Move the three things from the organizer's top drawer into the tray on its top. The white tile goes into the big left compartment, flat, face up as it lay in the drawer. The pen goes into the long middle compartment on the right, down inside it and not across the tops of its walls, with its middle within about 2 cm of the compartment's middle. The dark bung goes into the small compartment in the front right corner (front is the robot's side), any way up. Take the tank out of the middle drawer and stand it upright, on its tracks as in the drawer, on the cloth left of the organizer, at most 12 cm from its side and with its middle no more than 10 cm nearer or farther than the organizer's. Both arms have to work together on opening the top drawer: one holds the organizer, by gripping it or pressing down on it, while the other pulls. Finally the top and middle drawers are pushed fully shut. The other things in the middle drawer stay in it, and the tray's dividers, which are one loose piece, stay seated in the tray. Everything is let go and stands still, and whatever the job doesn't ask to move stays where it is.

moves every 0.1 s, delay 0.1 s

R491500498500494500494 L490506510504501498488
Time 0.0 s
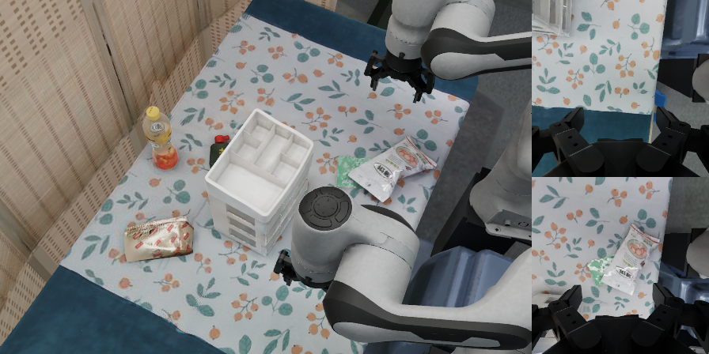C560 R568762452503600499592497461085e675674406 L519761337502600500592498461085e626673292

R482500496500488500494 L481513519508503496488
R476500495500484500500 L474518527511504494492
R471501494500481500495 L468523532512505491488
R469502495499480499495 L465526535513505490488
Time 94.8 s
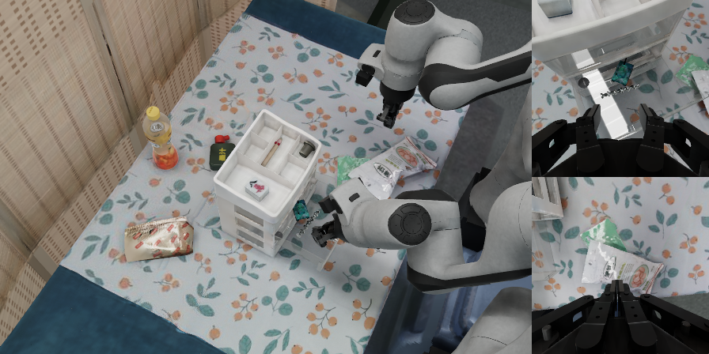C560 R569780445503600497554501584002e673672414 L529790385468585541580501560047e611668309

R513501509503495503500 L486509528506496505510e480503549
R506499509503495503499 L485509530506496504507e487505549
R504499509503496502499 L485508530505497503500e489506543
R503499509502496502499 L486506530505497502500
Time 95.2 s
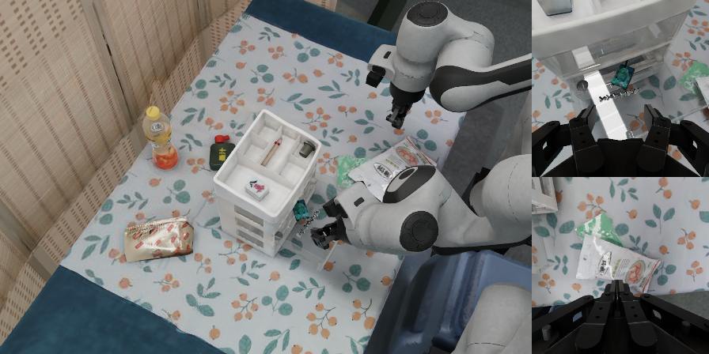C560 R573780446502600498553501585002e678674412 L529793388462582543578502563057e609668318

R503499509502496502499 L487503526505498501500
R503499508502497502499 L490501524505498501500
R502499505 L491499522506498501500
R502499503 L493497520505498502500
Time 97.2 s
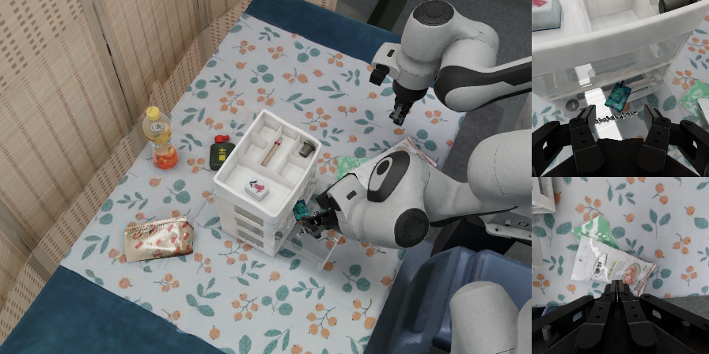C560 R574780448500600500550500587002e680675411 L524796396459577548576500565057e609671330

hold
hold
hold
hold
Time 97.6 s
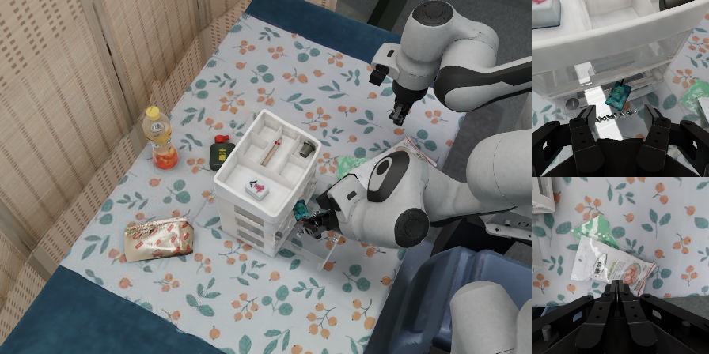C560 R574781448500600500550500587002e680675411 L525796396459578548576500565057e608671329

hold
hold
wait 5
L495508502505501504500
L491515504509503508500
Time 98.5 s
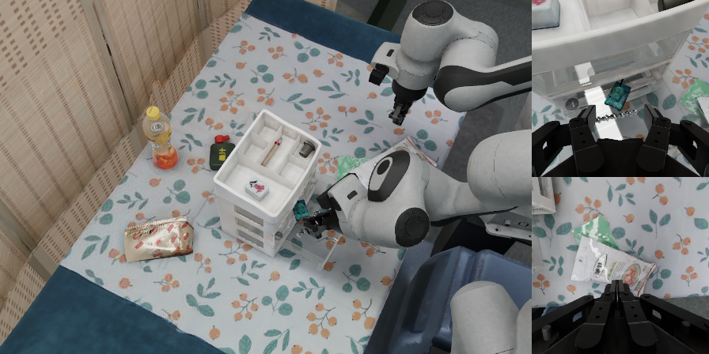C560 R573780448500600500550500587002e680675411 L525796396459578548576500565057e609671330

L487521506508503508500
L484524503504502507500e534529546
L481528507500501505500e525533552
L479531514500500503500
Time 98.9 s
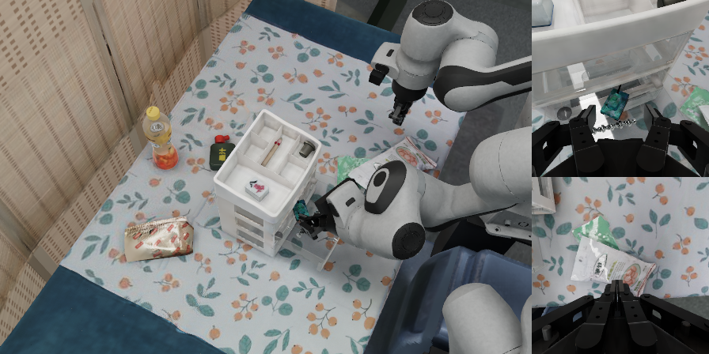C560 R573780448500600500550500587002e680675411 L522800400457572555577498563057e614675338

L482528514
L484522513
L490515508e513524528
L494510505e514519519
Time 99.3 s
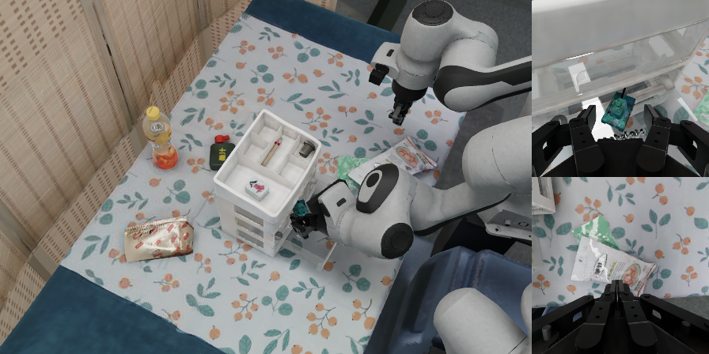C560 R573780448500600500550500586002e680675411 L518807403455571554578501563057e617682349

L497507503
L499507501
L500507501
L501506501e512512509
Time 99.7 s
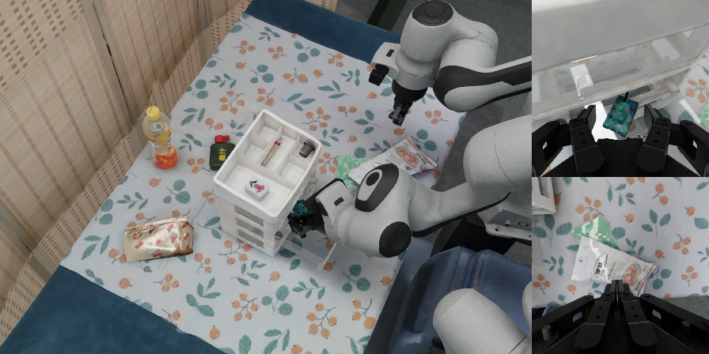C560 R573780448500600500550500586002e680675411 L517807404454570554577501564057e620685352

L501506501500501499460e512512508
L500505499499501499460
L500504497499501500460
L500502497499501500460
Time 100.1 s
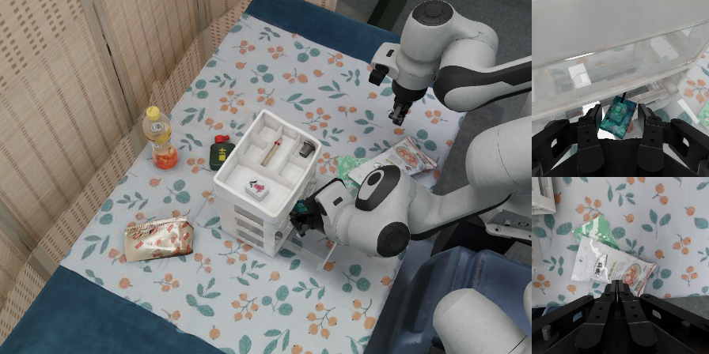C560 R573780448500600500550500586002e680675412 L517808404455570555577500564039e622688353

L501497497498500497466
L502493497497500494472e487485488
L504491496494500489472e468471478
L506489496492499486472
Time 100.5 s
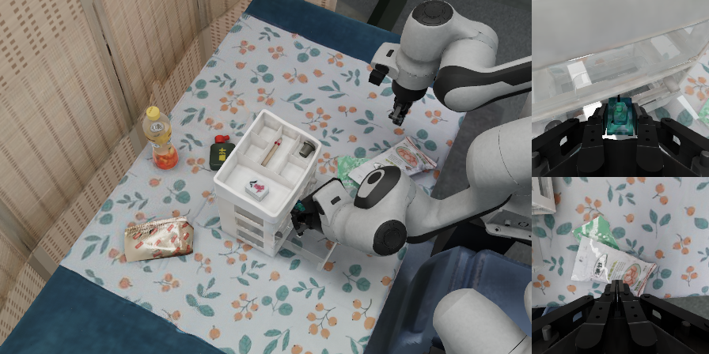C560 R573780448500600500550500586002e680675412 L517808404457573553578500563028e622688353

L508488496494499486490
L509488498496499486490
L513489497500499490490
L517490496502499493490
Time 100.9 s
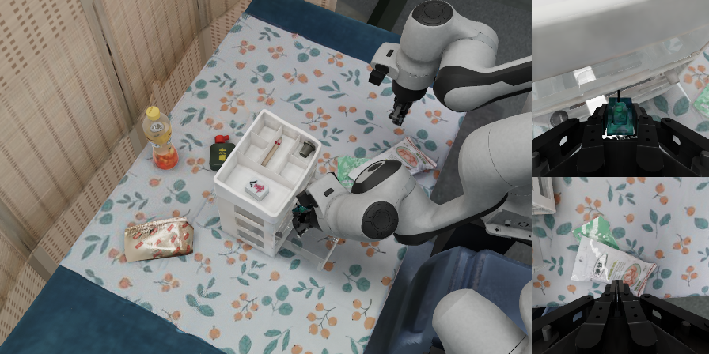C560 R573780448500600500550500586002e680675412 L518807402466582546578497563028e615681348

L522491493502499496490
L526493489
L527494487
L526494486
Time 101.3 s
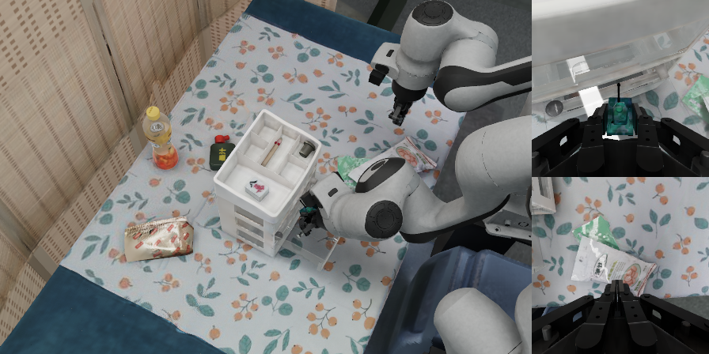C560 R573780448500600500550500586002e680675412 L523806400468583546577494564028e609676341

L519490488502500501490
L513487490504500504490
L509479492505500508490e531500478
L507471493506500511490
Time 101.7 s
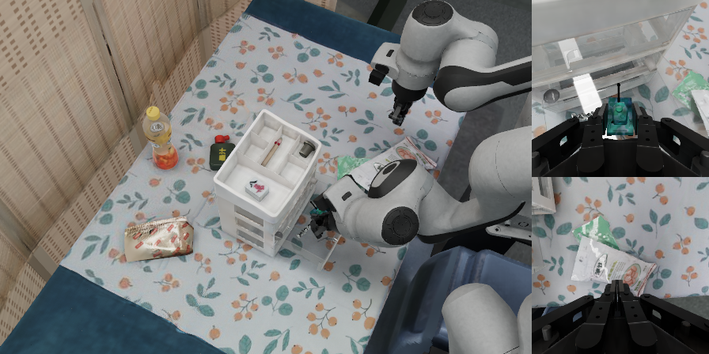C560 R573780448500600500550500586002e680675412 L528802398467581548577493564028e613674335

L506464494506501513490
L505460495507501515490
L504470495506501512490
L502481495504500508490
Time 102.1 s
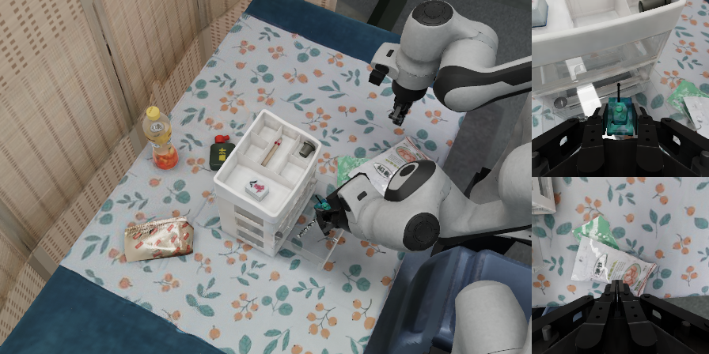C560 R573780448500600500550500586002e680675412 L530794398459575553577498563028e624675329

L500491494502500505490
L498497494
L499500495
L500501496
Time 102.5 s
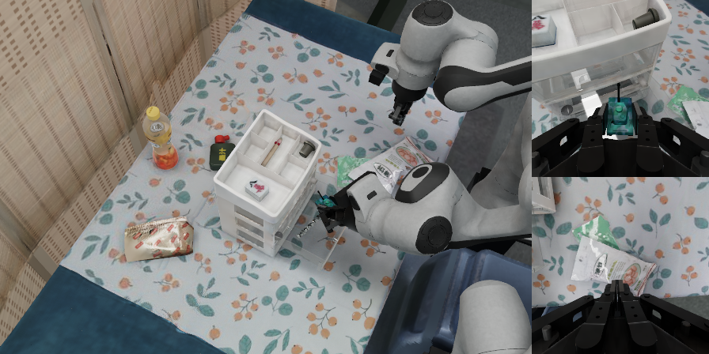C560 R573780448500600500550500586002e680675412 L530790397455571554578502563028e632678326

L501501497
L502501498
L502502499
L502502500
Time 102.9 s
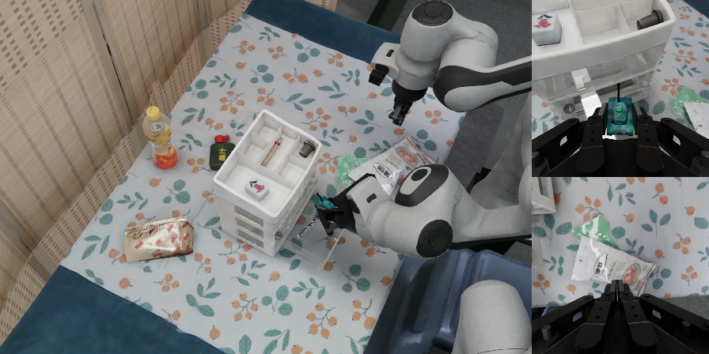C560 R573780448500600500550500586002e680675412 L530790396454570555577501564028e632678326

L501502501
hold
hold
hold
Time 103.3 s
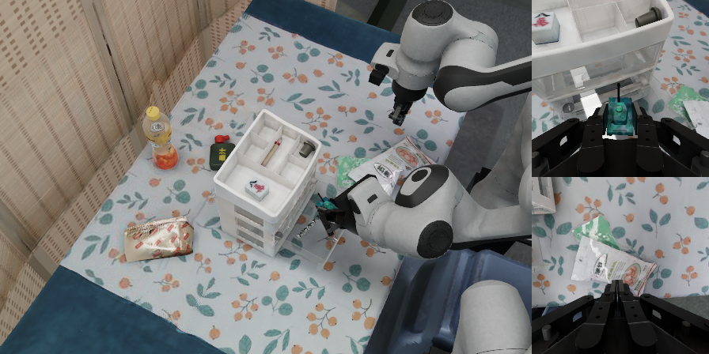C560 R573780448500600500550500586002e680675412 L530790396455571555578501563028e632678326

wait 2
L498499501
L498498501
L491498488500502500490
L484499475500505500490
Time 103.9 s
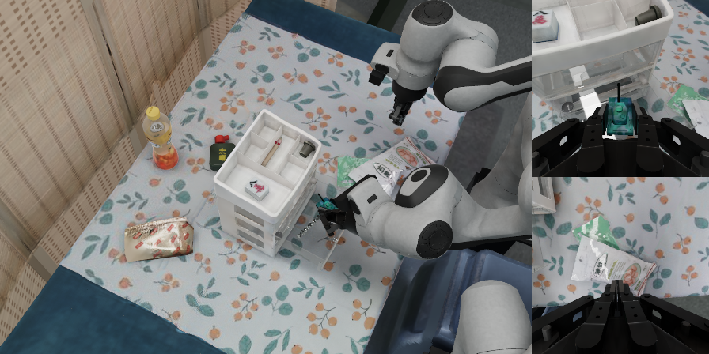C560 R573780448500600500550500586002e680675412 L530790396455571555578500563028e631678325

L479500463500507500490
R500499500 L479503454499509499490
L481505452499510499490
L483504453499510499490
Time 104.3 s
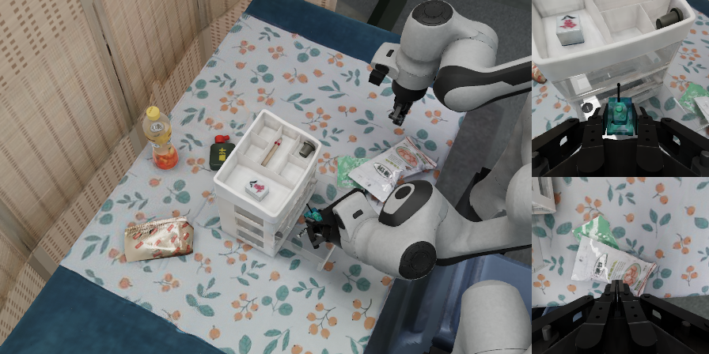C560 R573780448500600500550500586002e680675412 L523789387458570558581500559028e628676324

L483504455499510499490e489494493
R500500500 L481503455499510500490e485493497
L479503456499509500490
L474512463499508499490
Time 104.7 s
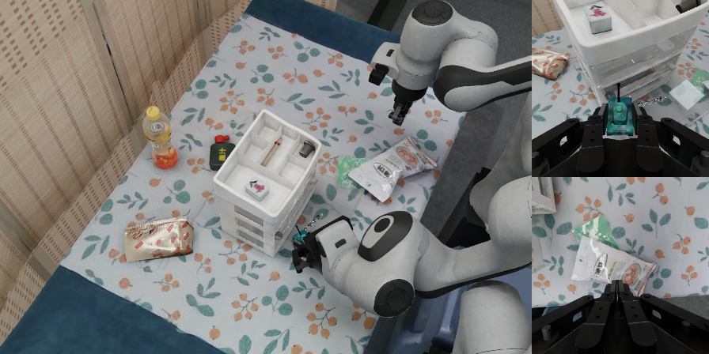C560 R573780448500600500550500586002e680675411 L516789374463570561586500551028e624673322

L470520471499508499490
L468525479499507498490
L465530493500506498490
L462534504501504497490
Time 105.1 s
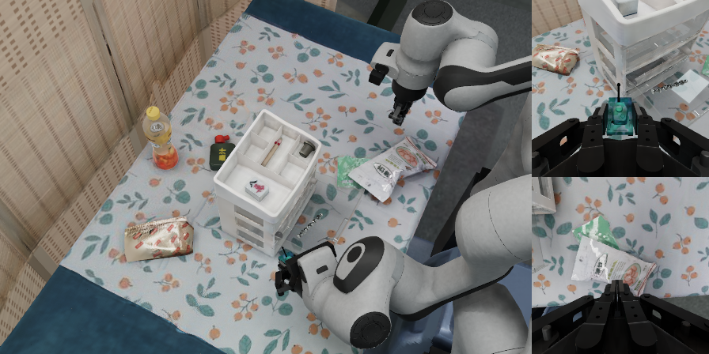C560 R573780448500600500550500586002e680675411 L508793364466570562589502546028e611670323

L462538511501503497490
L461541515500502497490
L461542518
L461542520
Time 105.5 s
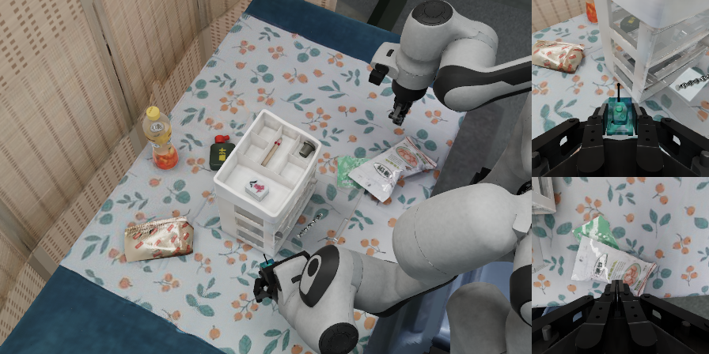C560 R573780448500600500550500586002e680675411 L498802364468570563590502543028e585668318

R497505486 L466542518
R494509473 L471541516
R491514460 L474541512
R493514467 L481531509
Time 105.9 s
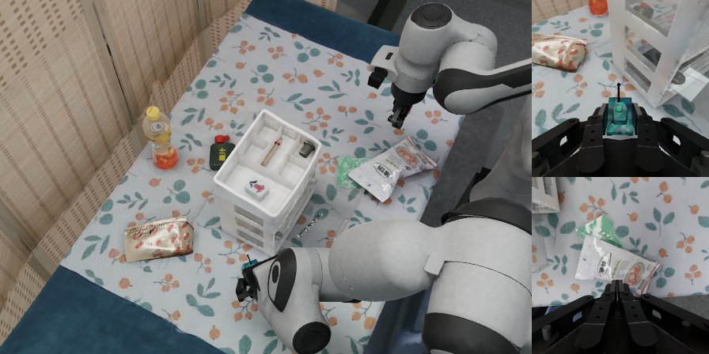C560 R572780444500600499550500586002e679675412 L489812368469570564590501543028e561673309

R492516465 L488529508
R490518465 L492526508
R487520460 L495526508
R489518469 L496520507
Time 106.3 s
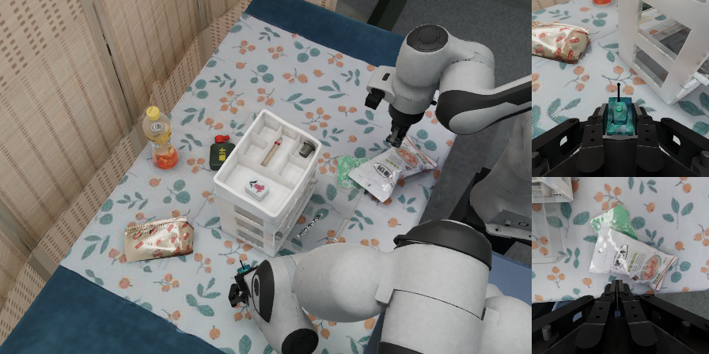C560 R571783433502600499550500587002e679675413 L486821368469570565590500543028e549679305

R489518468 L497515507e486510506
R488519466 L497510506e490507506
R486520460 L497507506
R488518469 L497503507
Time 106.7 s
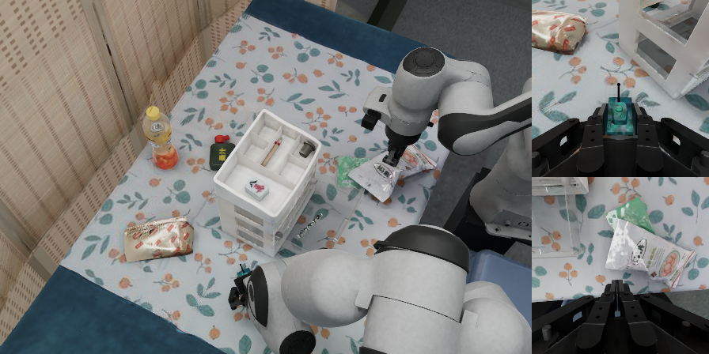C560 R569787422501600500550500587002e676673415 L486827368470571564590500543028e544683304

R487519467500499501499 L497500506
R485519466 L498499506
R482520460 L498498505
R484516468 L499498505
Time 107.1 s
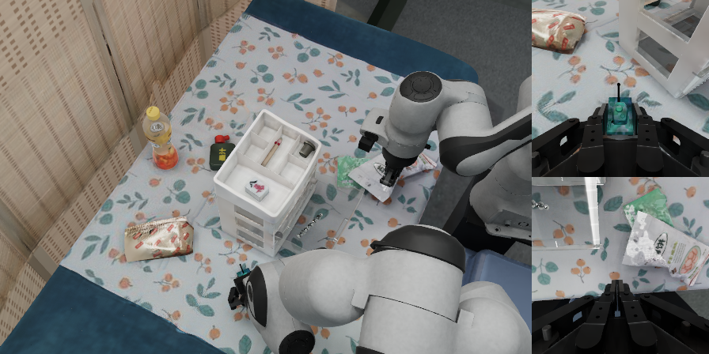C560 R567791412501600500549499587002e670671416 L485827368470571564590500543028e543684305

R479518469 L499498505
R474520469 L499499505
R469523465 L499499503
R474521472
